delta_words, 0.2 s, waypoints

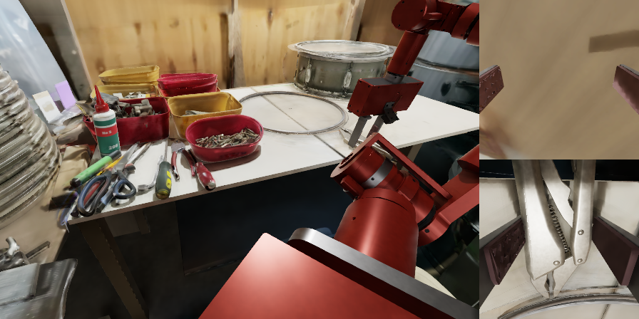R 337 310 554, -9 99 10, -93 -5 -36, 54. L -493 234 -291, 2 100 1, -59 2 -81, 94. Base. Head -54 34. Camera 329, 0 56 83, 100 0 0

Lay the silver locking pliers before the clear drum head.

R close 35 L right 0 tipaway 0 B500500500 E500500
